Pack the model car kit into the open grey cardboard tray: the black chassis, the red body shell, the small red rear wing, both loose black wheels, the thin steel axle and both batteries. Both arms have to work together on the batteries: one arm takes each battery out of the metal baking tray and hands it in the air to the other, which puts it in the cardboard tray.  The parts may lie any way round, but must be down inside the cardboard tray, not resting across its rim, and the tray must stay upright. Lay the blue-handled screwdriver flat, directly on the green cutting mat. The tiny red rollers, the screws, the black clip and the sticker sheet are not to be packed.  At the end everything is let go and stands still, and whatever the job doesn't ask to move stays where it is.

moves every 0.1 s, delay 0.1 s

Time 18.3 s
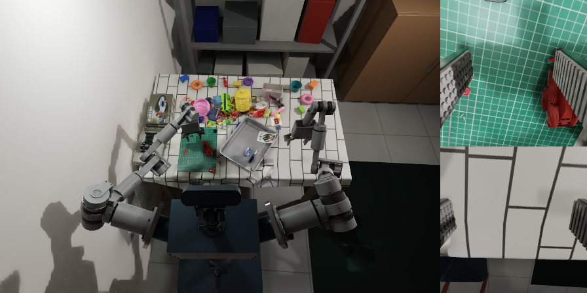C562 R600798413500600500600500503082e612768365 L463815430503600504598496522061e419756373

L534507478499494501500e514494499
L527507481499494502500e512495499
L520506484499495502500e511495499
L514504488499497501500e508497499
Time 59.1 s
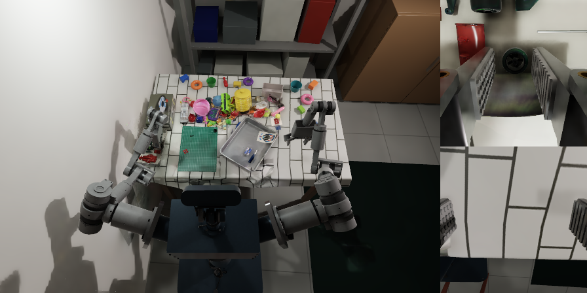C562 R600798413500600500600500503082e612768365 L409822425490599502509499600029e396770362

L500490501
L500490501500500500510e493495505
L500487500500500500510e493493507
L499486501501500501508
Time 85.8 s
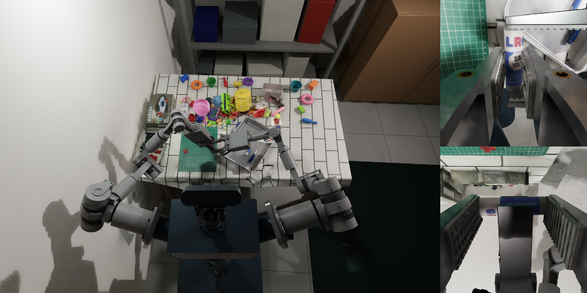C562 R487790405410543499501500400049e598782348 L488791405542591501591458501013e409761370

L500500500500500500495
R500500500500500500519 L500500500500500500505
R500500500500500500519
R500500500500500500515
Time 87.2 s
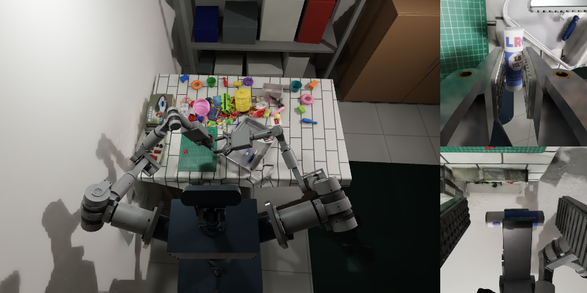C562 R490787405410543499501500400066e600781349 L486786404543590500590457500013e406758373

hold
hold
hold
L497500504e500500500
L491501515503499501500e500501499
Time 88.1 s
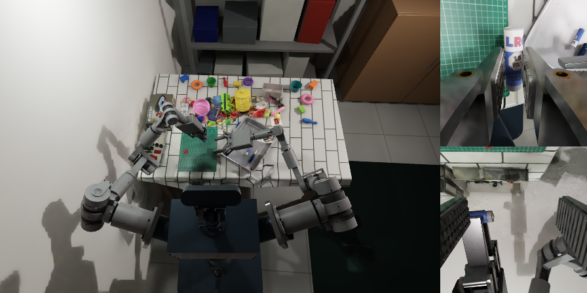C562 R490787405410543499501500400066e600781349 L475786419538592510592462498013e404758374

L441516541505499509500e498506496
L434521534503499511500e498506496
L430524525500499512500e498506495
L430526513497501512500e499506495
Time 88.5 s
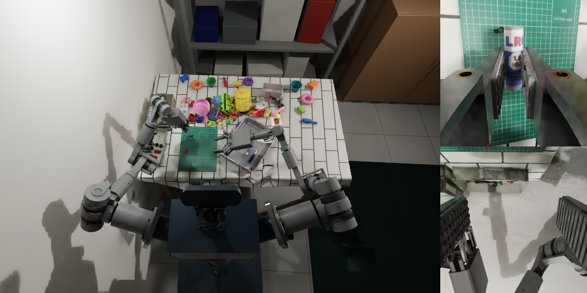C562 R490787405410543499501500400066e600781349 L447794436523596517597478497013e403760372

L434527503495502511500e499507495
L440527495493502510500e499506495
L448524490492502508500e499505496
L459519488493502506500e499504497
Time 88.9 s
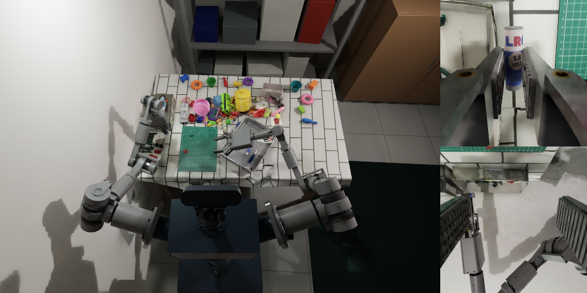C562 R490787405410543499501500400066e600781349 L418805437506599509600495495013e402763370

L472514489494502505500e500504497
L485508492496501503500e500502498
L495502497e500502499
hold
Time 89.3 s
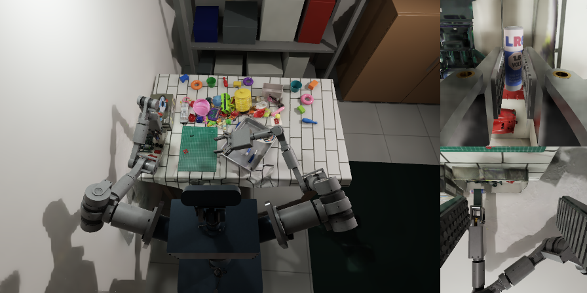C562 R490787405410543499501500400066e600781349 L407811433499600501600501493013e402764370

hold
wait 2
L501506503
L501511505
L501512505
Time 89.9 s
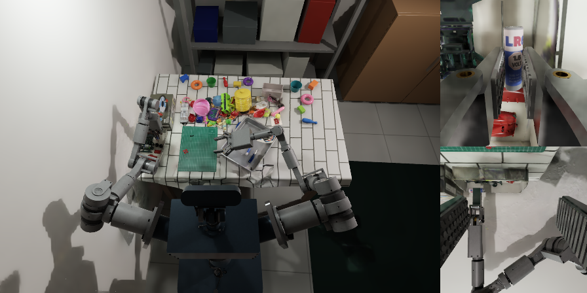C562 R490787405410543499501500400066e600781349 L407812434500600501600500493013e402764370

L500513505
L500512505
L501512505e493500500
L501512506e492500500
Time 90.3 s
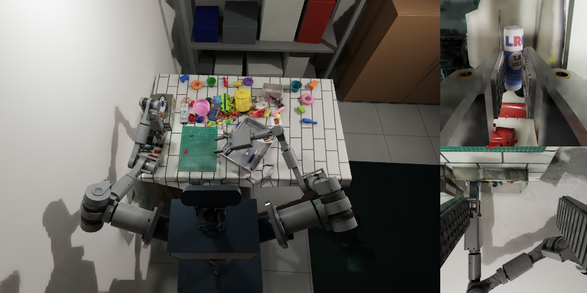C562 R490787405410543499501500400066e600781349 L408818436500600501600500492013e402764369

L498509504
L499510501
L500513500
L500510500
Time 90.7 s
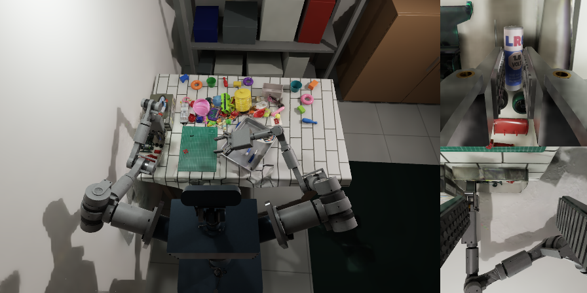C562 R490787405410543499501500400066e600781349 L408822438500600501600500492013e400764369

L500506500
L500503500500500500514
L500501499500500500508e495501499
L500500499500500500506e495501499
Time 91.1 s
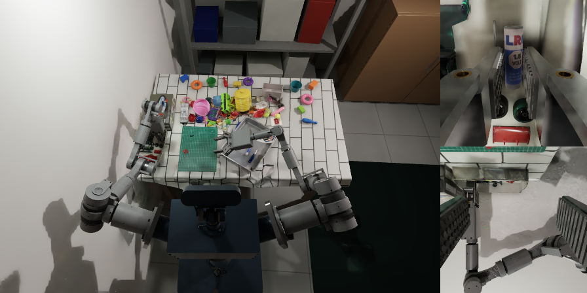C562 R490787405410543499501500400066e600781349 L409825438500600500600500492018e400765369

L498500500
hold
hold
L500494500
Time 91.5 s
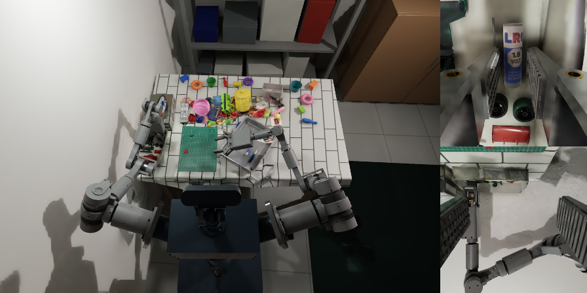C562 R490787405410543499501500400066e600781349 L408825437500600500600500492021e399765369

L500488499
L500486500
L500486500
L500490500
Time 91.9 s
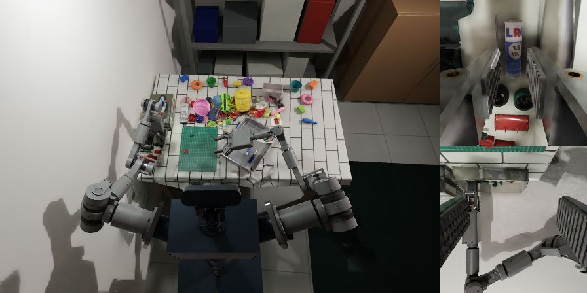C562 R490787405410543499501500400066e600781349 L408821437499600500600501492021e399764370

L500491498501500500512
L499489494500500500512
L499489493500500500509e492500500
L500489494e492500499
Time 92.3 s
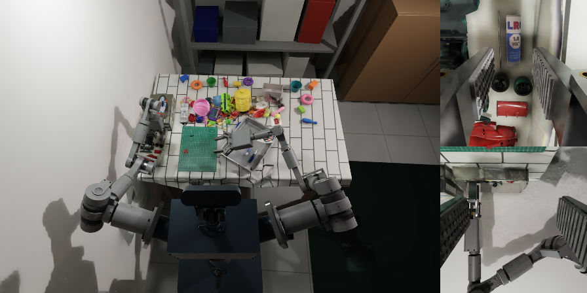C562 R490787405410543499501500400066e600781349 L408815436500600501600500492031e399763370

L498488493
L499491495
L500496498
hold
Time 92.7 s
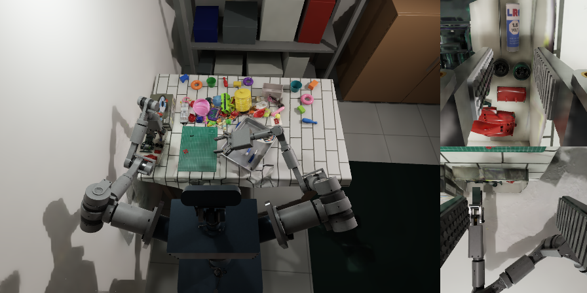C562 R490787405410543499501500400066e600781349 L408811433500600501600500492031e397764370

hold
hold
R501504499499499498500e499498503
R503515497497499492500e497495508
R507527497495499485500e494491515
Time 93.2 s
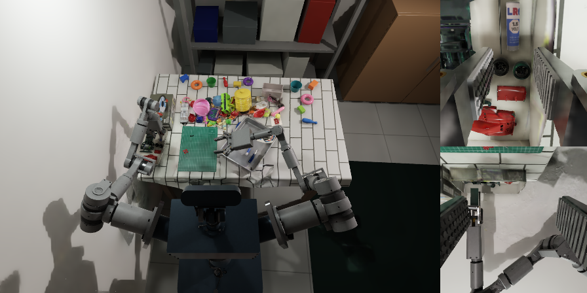C562 R490788404411546498502498400066e600780351 L408811433500600501600500492031e397764370

R514536498494499478500e491487521
R525539502493502472500e489483525
R536537507492505469500e488480527
R546531513493509467500e488477528
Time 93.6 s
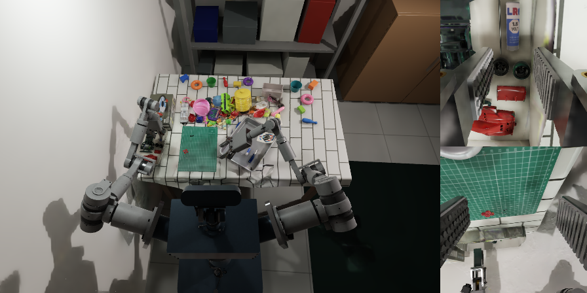C562 R500805404434575493496487401066e596774359 L408811433500600501600500492031e397764370

R554521518496513466500e488476527
R557510520498516468500e488476524
R555499520499517472500e489477521
R547491518501516476500e490480518
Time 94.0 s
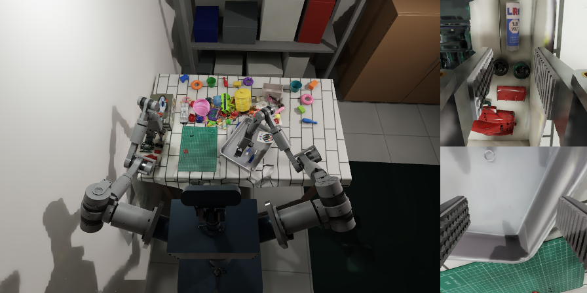C562 R525814411478597496468489406066e591765370 L408811433500600501600500492031e397764370

R535489514502513482500e492484513
R520492507501507490500e496491507
R506496503501502497500e499497502
hold
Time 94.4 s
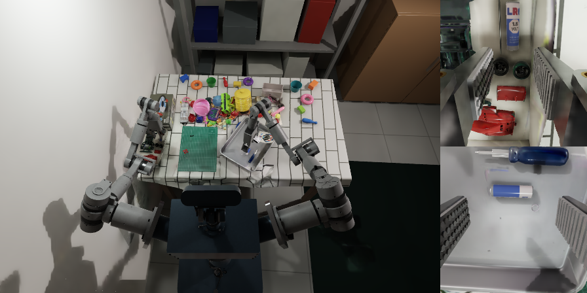C562 R538810416500600499452500412066e588759375 L408811433500600501600500492031e397764370

hold
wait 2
R500506500
R500512500
R501514499e490513488
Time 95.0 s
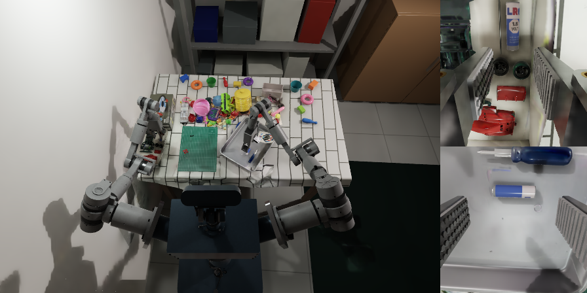C562 R538812417500600500451500413066e588759374 L408811433500600501600500492031e397764370

R501514499499501500500e487515486
R498515498
R499508499
R500508499
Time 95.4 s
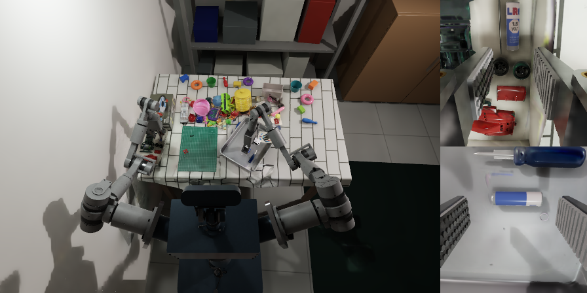C562 R539817417501600499450500413066e585764370 L408811433500600501600500492031e397764370

R500512500e491510489
R500514499e489511487
R497514498
R499514499
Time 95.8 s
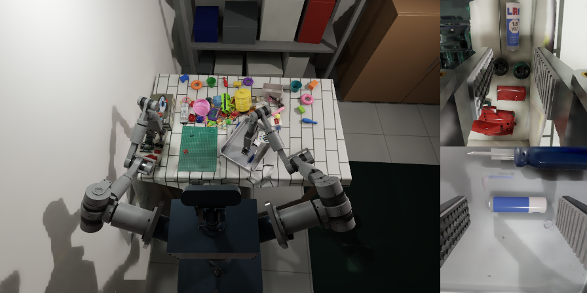C562 R539822417501600500450500413066e583767367 L408811433500600501600500492031e397764370

R500508499
R501504499
R500504500
R500503500500501500495e495503496
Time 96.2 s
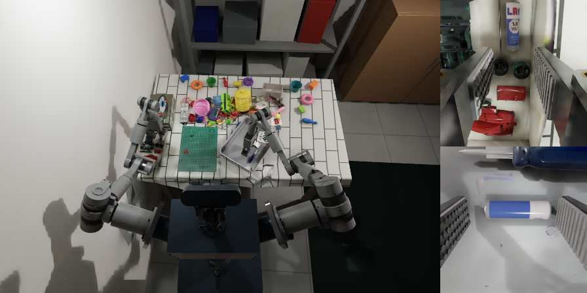C562 R539826417501600500450500413066e583768366 L408811433500600501600500492031e397764370

R500501500500501500495e496503496
R499500499500500501495
R500500500500499500490
R500500500500500500490
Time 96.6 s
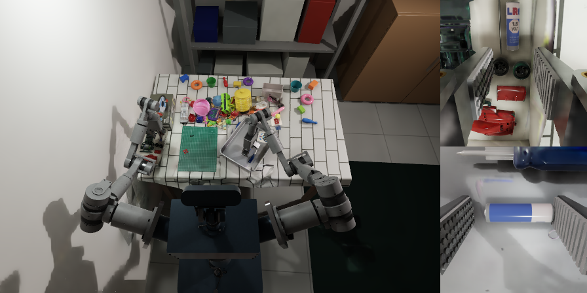C562 R539826417501600500449500414058e582769365 L408811433500600501600500492031e397764370

R500500500500500500490
R500500500500500500490
R499500500500500500495
R500500500500500500490
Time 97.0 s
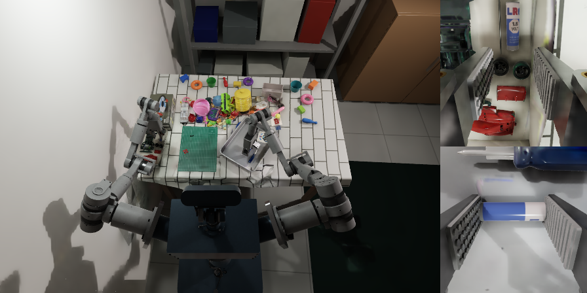C562 R539826417501600500450500414048e582769365 L408811433500600501600500492031e397764370

R500500500500500500495
R500500500500500500495
R500494500500500500495
R500488500500500500505
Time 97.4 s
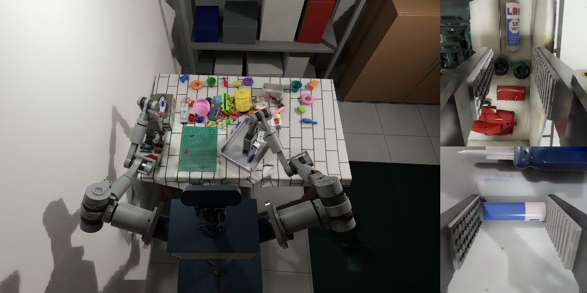C562 R539826417501600499450500414047e582768365 L408811433500600501600500492031e397764370

R499486501
R500486501
R500486501
R500486501
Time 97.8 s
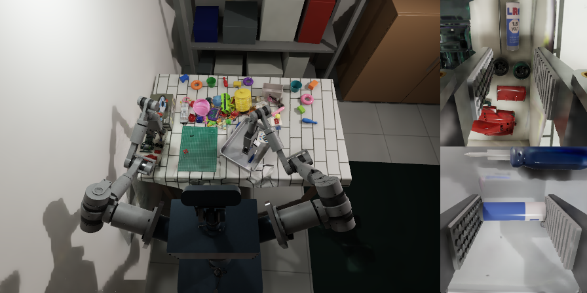C562 R539820416501600499450500414047e581767367 L408811433500600501600500492031e397764370

R499486500
R499492500e494499499
R500492501e494499499
R499488500
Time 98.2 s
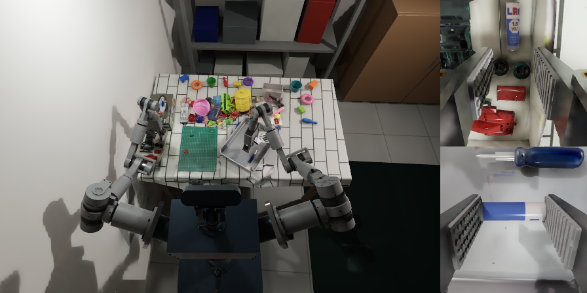C562 R539815417501600499449500414047e580765368 L408811433500600501600500492031e397764370

R499486500
R500486500
R500486501
R499486501
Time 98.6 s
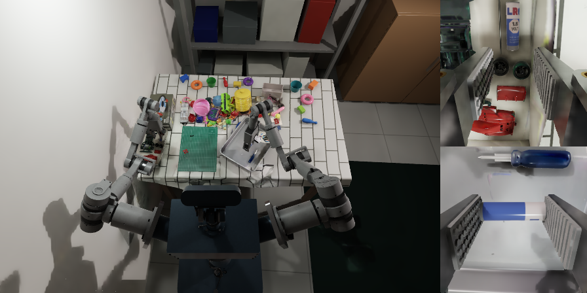C562 R539810416501600499450500414047e579764369 L408811433500600501600500492031e397764370

R499486501
R500492500
R500498500
hold
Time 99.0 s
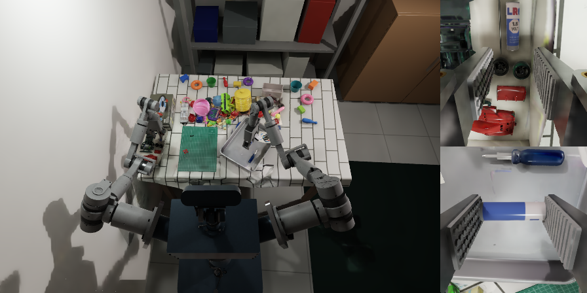C562 R538805417501600499450500414047e578762371 L408811433500600501600500492031e397764370

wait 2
R497501500500499501500e501501499
R489506499500495505500e503504497
R479511498501490510500e507509493
R470514495501487514500e509513490
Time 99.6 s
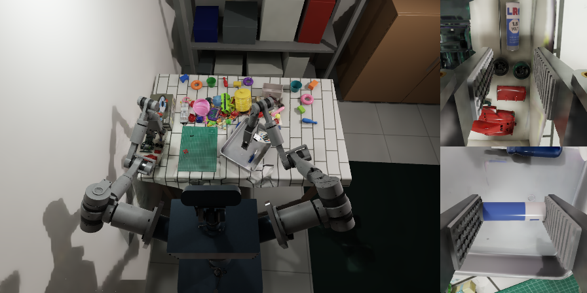C562 R534807416494600500455497411047e579763370 L408811433500600501600500492031e397764370

R462514491501485518500e511515487
R456510488502484521500e514517485
R452504486503484524500e515518483
R451497484504486527500e516519480
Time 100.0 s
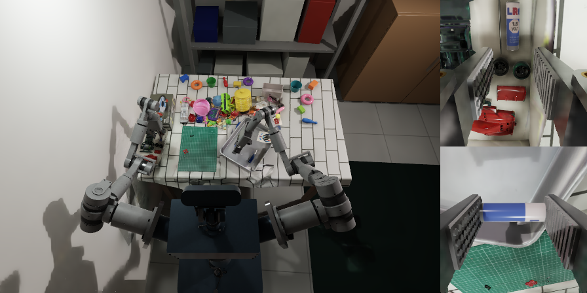C562 R516811412465593498480490403047e584769364 L408811433500600501600500492031e397764370

R455489484504489527500e517519479
R460482485504492527500e516517479
R466476488504495526500e515516479
R475473492504497524500e514513480
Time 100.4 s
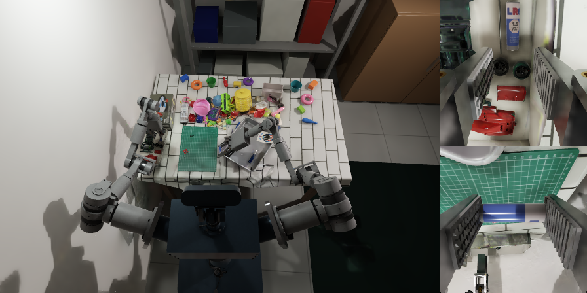C562 R495804406429570495500493400047e591777356 L408811433500600501600500492031e397764370

R482473496504500521500e512511482
R489477498502501516500e510509484
R494483499501501512500e507506489
R497490501501501507500e505504493
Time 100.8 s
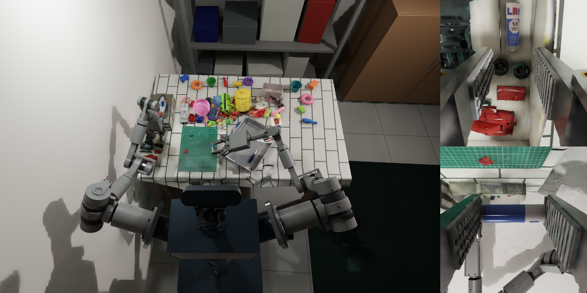C562 R488792405411546498502499400047e596781349 L408811433500600501600500492031e397764370

Re502502497
hold
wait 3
L505499500500500499500e501500500
L521494501501499496500e505500500
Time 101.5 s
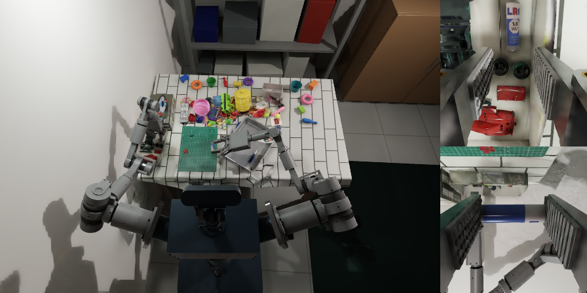C562 R487791405410543499501500400047e597782348 L408811433500600501600500492031e398764370

L542488500503498493500e511500500
L560482496504497491500e516500499
L572476491503497489500e520499500
L579472484502498487500e522498500
